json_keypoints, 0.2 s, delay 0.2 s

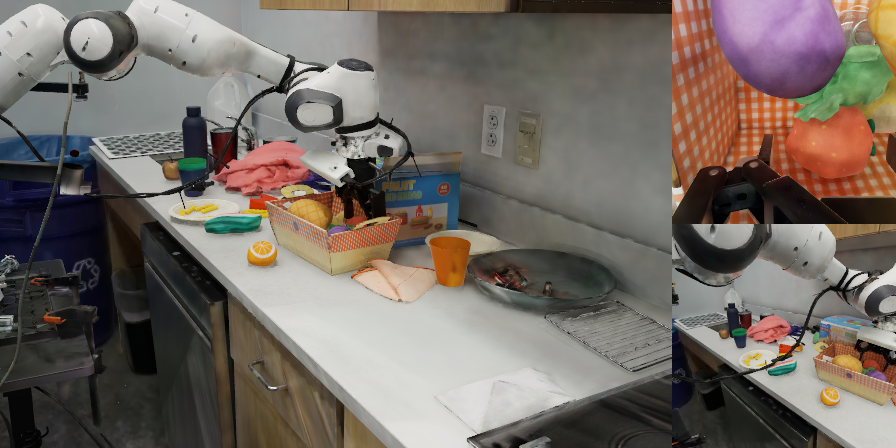R 761 -182 69, 14 17 -98, -14 98 15, 80. Camera 104 -1396 508, 42 85 -30, 90 -44 0
{"arm": {"points": [744.5, -202.0, 186.1, 767.8, -231.1, 61.5, 754.1, -132.7, 76.4]}}

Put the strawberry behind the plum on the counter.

{"arm": {"points": [744.2, -201.9, 185.7, 764.6, -210.8, 64.0, 756.5, -151.9, 73.2]}}
